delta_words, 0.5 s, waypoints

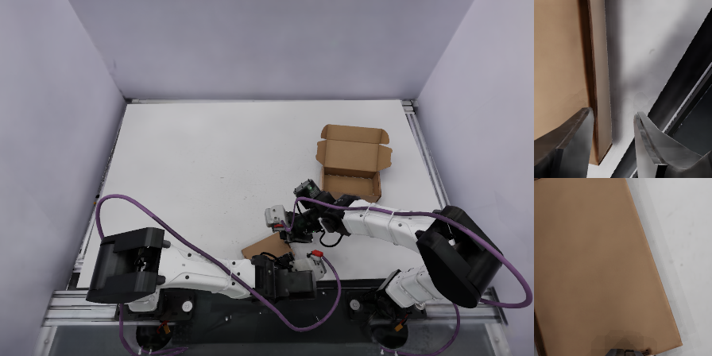R 54 816 284, -66 74 -8, -13 -1 99, 0. L 14 818 190, 23 86 46, 40 34 -85, 24. Camera 862, 0 86 51, 100 0 0

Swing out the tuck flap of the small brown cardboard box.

R right 4 down 4 near 5 tipnear 1 tipright 1 L down 10 near 1 ccw 1 open 1
